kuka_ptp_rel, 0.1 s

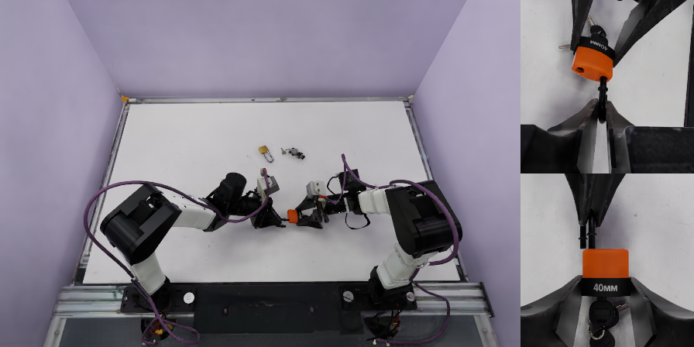R joints 12 97 33 1 -69 -60, 235 -100 44, -5 95 -32, 100 5 0, 46. L joints -42 100 37 33 39 -6, 217 -34 61, 8 -91 -40, -88 -25 40, 7. Camera -156 7 953, 51 1 -86, 0 -100 -2

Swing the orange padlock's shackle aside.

R: GRIP(0.8)
L: PTP_REL {A1 -0.04, A2 -0.11, A3 0.02, A4 -0.15, A5 -0.15, A6 0.35}
L: GRIP(0.0)
